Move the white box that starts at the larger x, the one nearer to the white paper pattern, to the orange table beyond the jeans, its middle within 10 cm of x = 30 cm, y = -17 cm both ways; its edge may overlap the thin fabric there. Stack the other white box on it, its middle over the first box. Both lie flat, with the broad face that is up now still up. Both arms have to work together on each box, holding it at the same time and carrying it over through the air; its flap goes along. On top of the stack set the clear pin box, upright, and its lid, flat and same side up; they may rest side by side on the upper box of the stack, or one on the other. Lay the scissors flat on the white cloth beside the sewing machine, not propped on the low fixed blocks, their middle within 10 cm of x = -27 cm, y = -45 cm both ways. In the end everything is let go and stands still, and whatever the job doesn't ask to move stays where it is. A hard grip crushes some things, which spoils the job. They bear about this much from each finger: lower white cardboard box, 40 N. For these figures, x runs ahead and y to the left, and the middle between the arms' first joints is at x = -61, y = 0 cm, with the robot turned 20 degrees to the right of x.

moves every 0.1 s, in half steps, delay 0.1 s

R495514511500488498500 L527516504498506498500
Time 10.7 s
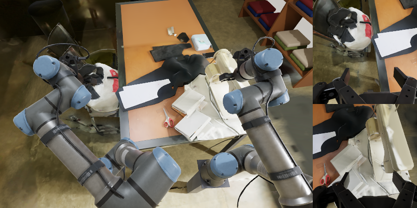C557 R593666392500588548600498503087 L408663383496588548600500507088

R493528521497474494500 L551532507496510499500
R488546532495460493492 L584552510494516497500
R487552536495454491492 L593560513492518497500
R484564545495444491486 L613570516489522495493
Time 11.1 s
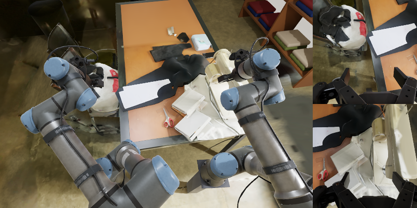C557 R592672396495589546598495520083 L418669385501589545600499500088

R483570551494438489493 L622576517489524495493
R481578555494432487487 L629580516489524495491
R481578555494430487493 L628582517489526495500
R481580555494430487487 L628582519487526496494
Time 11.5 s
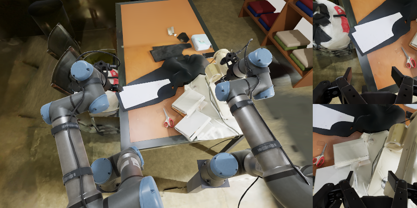C557 R589684405485591539582490556069 L440682388510592539599496485080

R482578557494430487493 L630582518487526496500
R480576557494430487486 L630582518490524497494
R482574557494430487493 L629582516490524497500
R482576557494430487487 L628582517489524495494
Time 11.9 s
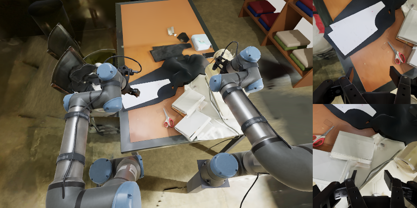C557 R585699415478594526548487587055 L464697391517594530595492470074

R482576557494430487493 L629580516487526496500
R482578557492430487487 L629580516487526496494
R481576555492430487493 L629580516489526495500
R481578555494430487486 L628580519489524495495
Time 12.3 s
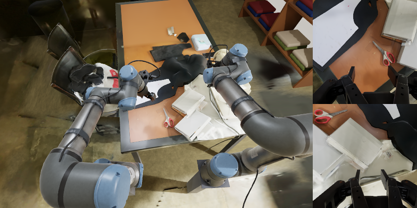C557 R582713425478597512505489599041 L487712394524595519589487455067

R482578557494430487493 L630580518489524495500
R482576557494432487487 L630578518489526495495
R483574555494432487493 L630578518489526495500
R485566549494440489489 L617572516489524495495
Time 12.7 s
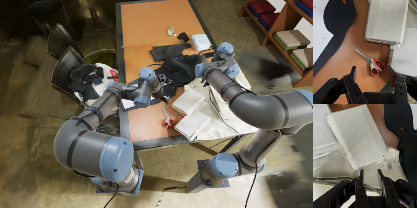C557 R578727435484599499461494592027 L511727397529595508580481443062

R486560544494446489495 L609568515490522497500
R489548536495456491492 L590556512492518497500
R490544532497462492500 L581548513494516497500
R495524519499478496500 L546526508498508498500
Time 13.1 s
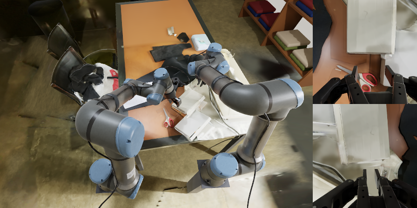C557 R576738443492599492433500574017 L530738400531595499571475434059

R497510508500492498500 L521512503
hold
hold
hold
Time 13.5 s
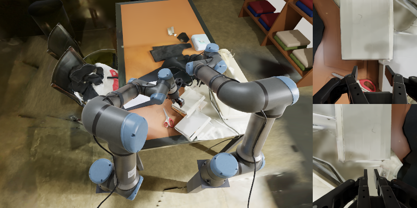C557 R576740444493599491429502570016 L534741401532595497570475433059

hold
R496514503 L496514501
R495528505 L492528501
R492556503 L490554501498500498500
R494572501 L490570501
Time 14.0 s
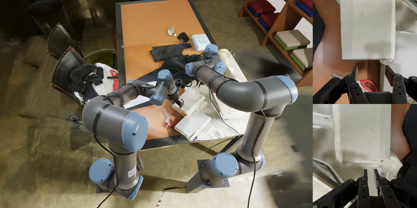C557 R575743445493599491429501570016 L533744401532595497570475433059

R499578492 L500576498
R504570487 L507570493
R508554487 L511554492
R507544489 L509544493
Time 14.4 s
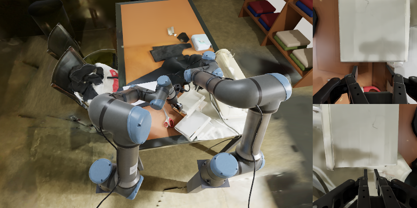C557 R575755444493599491429501570016 L533756400532595497569474433059

R503524490 L508524501
R496512488 L511512507
R492502489 L512502512
R491500491 L512500512
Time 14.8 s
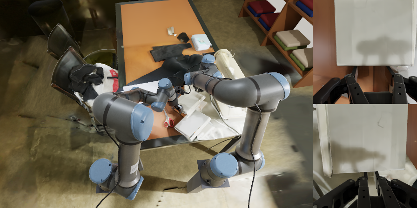C557 R575760442493599491429502570016 L535760400532595497569474433059

R495500495 L507500507
R497500494 L505500505
R497500496 L503498504
R497500496 L503498504
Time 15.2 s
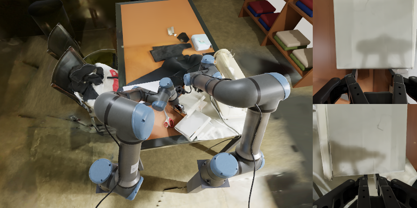C557 R574759442494599492429501570016 L536761401532595496570474433059

R497502496 L503498504
R497502496 L503498504
R497502496 L503498504
R497502496 L501498504
R497502496 L503498506
R497502494 L503498506
R495486497 L501482508
R492470499 L497466510
R485446506 L490440516
R479434511 L485430520
R481440511 L487436520
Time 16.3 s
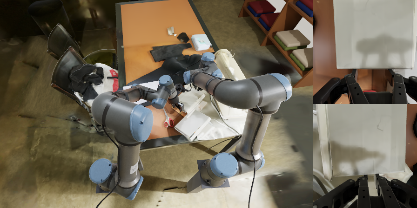C557 R573753443494599491429502570016 L535755402532595496570473433059

R485456508 L488450518
R490480503 L496472513
R492490501 L497484508
R495500497 L503496506
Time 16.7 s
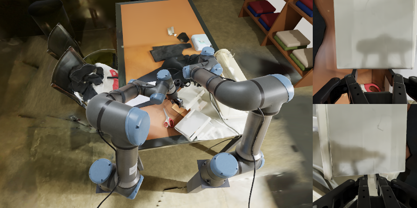C557 R571746444494599491429502570016 L533747404532595496570474433059

R495500497 L503496506
R497500496 L503496506
R497500496 L503496506
R497500496 L503496504
R497500496 L503496504
R487498506 L488494518502502500500
R474494516500504500500 L474492530502504500500
R454490535500508502500 L449488554504508499500
R444488544502510502500 L436486565506510501500
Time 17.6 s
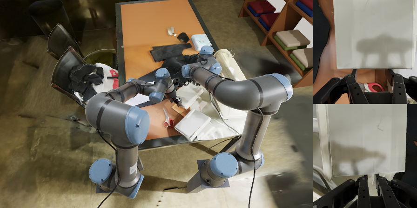C557 R568745447494599492430501571016 L529746407532595496568474432059

R428488561505512503500 L413486589508514501500
R416488566506516503500 L401488601508516503500
R409496573507520505500 L390494612508520503500
R409502571507522505500 L391502614509522505500
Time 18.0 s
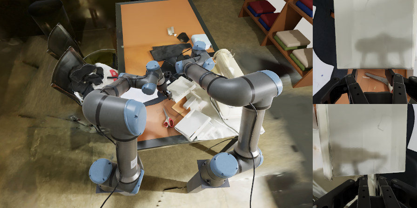C557 R556742458492600497436497577016 L514745422530595497562478425059

R409510569507524505500 L389508616510524503500
R407512570509524505500 L389510616510524503500
R407514570509524505500 L389510618512526502500
R405514570511524507500 L391510618511526505500
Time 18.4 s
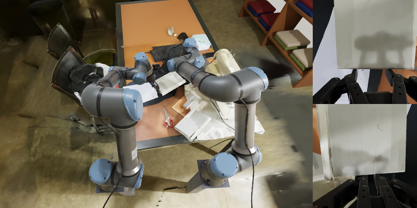C557 R540743472489599504449491586016 L493746443527596498551484415059

R404514568509524507500 L391510618511526505500
R404514568509524505500 L393510618511524505500
R402514568509524505500 L396510620512524502500
R402516568511524505500 L398510619510524503500
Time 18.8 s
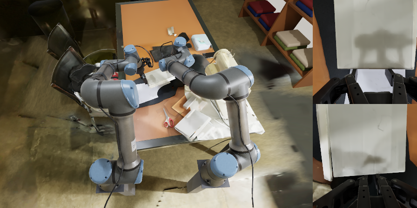C557 R524745485487598512463484592016 L473748464524597501537491407059

R400516566511524505500 L398510619511526505500
R400516566509524505500 L399510619511526505500
R398516567509524505500 L401510617511526505500
R398518567509524507500 L403510616510524503500
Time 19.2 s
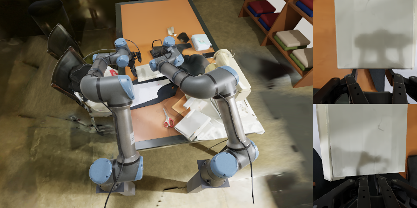C557 R507747498487597521479477595016 L453750486522598503522499402059

R405530560509518505500 L413522603508520503500
R415542554506514503500 L424536591506516501500
R430552546502508502500 L441550569504510501500
R441556539500506502500 L453554555502508500500
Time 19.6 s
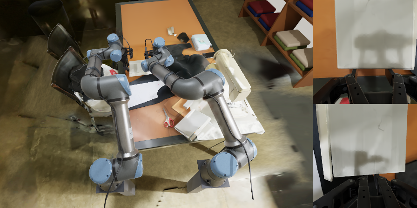C557 R492753509488595528491471595016 L437754504520598506510504401059

R457556526 L470554534
R466554517 L480548527
R479542507 L492540513
R486534500 L499532508
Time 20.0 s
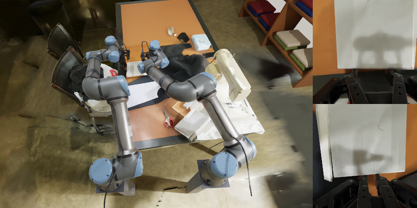C557 R486762515488595528493471596016 L431764510520598506508504400059

R492518497 L504518501
R492512497 L506510501
R492506497 L506504499
R492504497 L506502501
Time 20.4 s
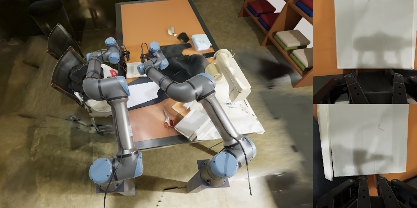C557 R485765515488595528493471596016 L430766511520598506508504400059

R493502495 L506502499
R493502495 L506500501
R493502495 L506502501
R492498497 L506500501
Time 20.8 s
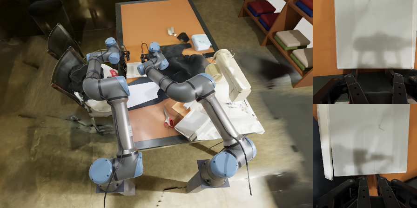C557 R485766515488595528493471596016 L430767511520598506508504400059

R492498497 L506502499
R492498497 L506502499
R492500497 L506502499
R492500497 L506500501
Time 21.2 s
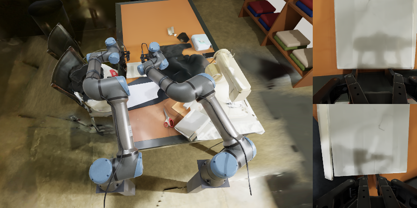C557 R485766515488595528493471596016 L430767511520598506508504400059

R492500497 L506500501
R494500497 L506500501
R494500497 L506500499
R492500497 L506500499
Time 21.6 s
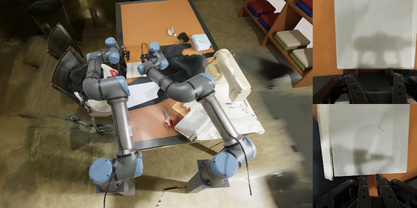C557 R485766515488595528493471596016 L430767511520598506508504400059

R504500497 L496500499
R516500498 L484500498
R518486498 L483480496
R514468498 L487460496
R511442494 L500422484
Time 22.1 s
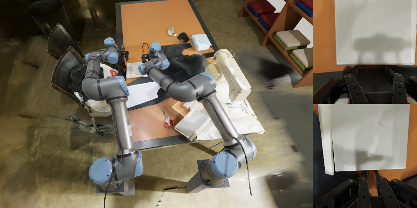C557 R487765515488595528493471596016 L428765510521598505508504400059

R513426490 L503398475
R534420467498496500500 L533414433498494498500
R549426445496492499500 L561446401494488497500
R569452418494488497500 L586478375492484497500
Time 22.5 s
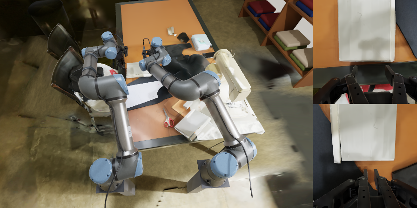C557 R491752511488596527491472596016 L431751503521598505510503400059

R572472407492486497500 L586482377492484497500
R579490398492484497500 L588490375492484497500
R577490400492484497500 L588490375491484495500
R577490400492484497500 L588490377491486495500
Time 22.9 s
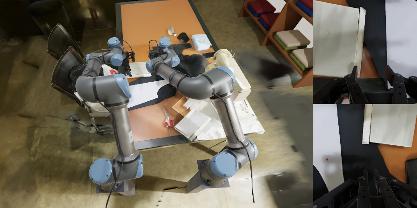C557 R504747494488597521482477596016 L447748480522597502520497402059

R577490400489484495500 L588490377491486495500
R577490398489484495500 L588488375492484497500
R577490398489484495500 L590490374492484497500
R577492398490484497500 L588490375491484495500
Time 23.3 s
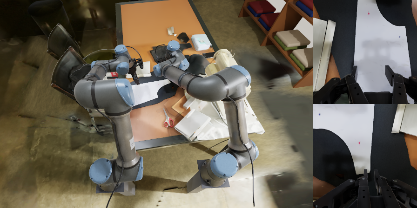C557 R518746476489598513472484595016 L463747457525597498529491405059

R579490400492484497500 L588490375491486495500
R579492400492484497500 L588490375491484495500
R579490398492484497500 L590490374492484497500
R577492398490484497500 L590492374492484497500
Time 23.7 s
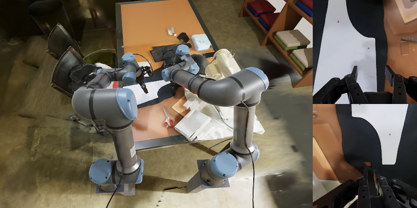C557 R532744457490599506462490592016 L479745434528596495538485409059

R577492398489484495500 L588490375492486497500
R577492398489484495500 L588490377489486495500
R579492398489484495500 L588490377489484495500
R579492398490484497500 L588492375491484495500
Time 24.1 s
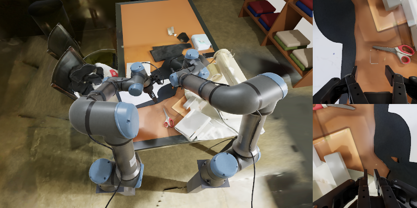C557 R546743439492600499453497588016 L495743411530595492546478414059

R577492398492484497500 L587492373492484497500
R577492398492484497500 L588490375491486495500
R579492398491484495500 L590490376491484495500
R577492400489484495500 L588490377491484495500
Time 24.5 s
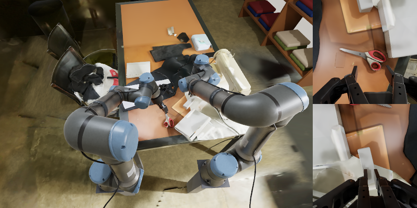C557 R560741421495600492444503583016 L511742388534594490554472420059

R575492401489484495500 L588492375492484497500
R566492412492486497500 L579492386492486497500
R562494421494488497500 L574492393492488497500
R551496434494490499500 L564494410494490497500
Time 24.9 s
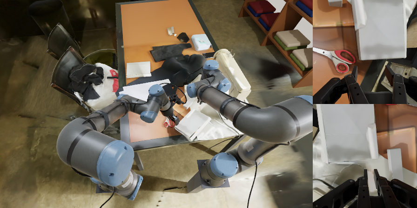C557 R573740404498599486436510577016 L527740366537592488560467427059

R546496441494490499500 L559494417494490497500
R528498466496494499500 L534498453496494499500
R512498484 L513498478
hold
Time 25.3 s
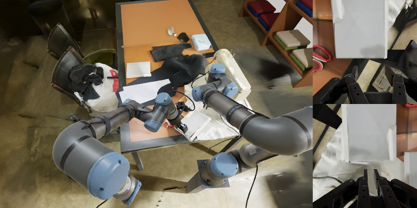C557 R580739395500599483433512573016 L535740353538591487563464432059

hold
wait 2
R495514505 L497512506
R491528509 L491526511
R488554514 L488554514
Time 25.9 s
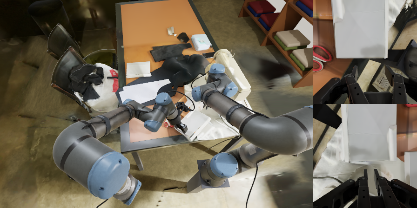C557 R579740395500599483433513573016 L535741354538591487563464432059

R488570512 L488570514
R494576501 L499576504
R502572488 L509570495
R510556482 L514554488
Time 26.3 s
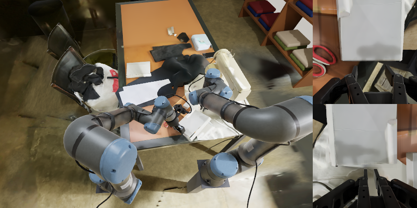C557 R578752397500599483433513573016 L534752356538591487563464432059

R508544485 L512542488
R500522486 L512522498
R490510483 L515512508
R490500489 L512502511
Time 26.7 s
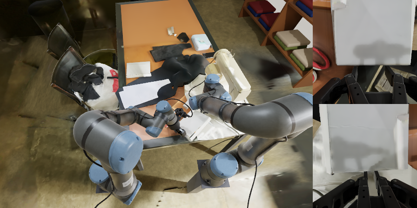C557 R578759394500599483433513573016 L536759354538591487563464432059

R493500495 L507500505
R497502496 L505496503
R497502496 L505496503
R497502496 L503496504
R497502496 L503496504
R497502496 L503496504
R497502496 L505498503
R497502496 L505496503
R497502496 L505496503
R494486499 L501480508
R490470503 L497464510
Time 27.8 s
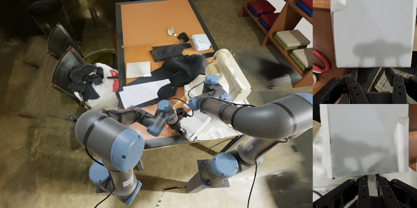C557 R578758393500599483433513573016 L537759355538592486564463432059

R485446508 L490442516
R481436511 L488432518
R481440511 L488438518
R483454508 L492450515
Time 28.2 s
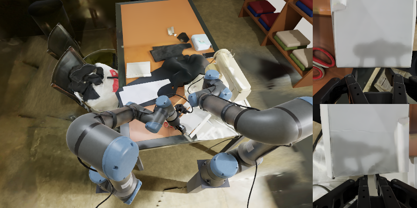C557 R576749395501599483433513573016 L535750357538592486564464432059

R488478504 L497474508
R494490499 L501486506
R495500497 L503496504
R495500497 L503496504
